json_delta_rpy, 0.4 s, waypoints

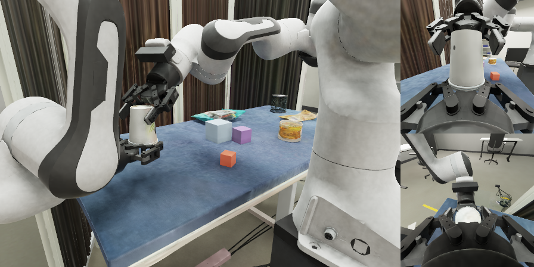R 367 473 166, -34 73 -59, 91 42 0, 79. L 384 440 88, 46 -88 -8, -89 -47 0, 61. Camera -152 632 302, 79 -52 -32, -55 -84 0

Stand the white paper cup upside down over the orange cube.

{"right": {"position": {"x": -1.0, "y": -1.1, "z": 1.0}, "rotation": {"roll": 0.2, "pitch": 0.5, "yaw": 0.0}}, "left": {"position": {"x": -0.1, "y": -0.2, "z": -0.1}, "rotation": {"roll": 0.0, "pitch": 0.0, "yaw": -0.1}}}
